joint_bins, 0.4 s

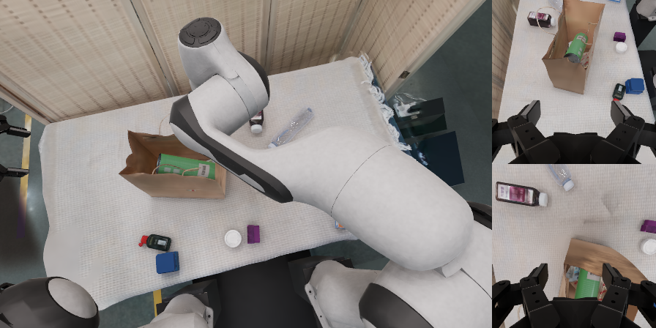R joints -14 0 41 -112 -1 111 74, 492 4 338, 0 -3 -100, -100 1 0, 66. L joints 5 4 33 -95 -29 76 82, 462 444 441, 0 -57 -82, -100 0 0, 85. Camera 153 12 1008, 30 -7 -95, -21 -98 0

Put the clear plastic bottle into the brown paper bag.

122 124 114 115 130 137 86 255 128 128 128 128 128 128 128 255
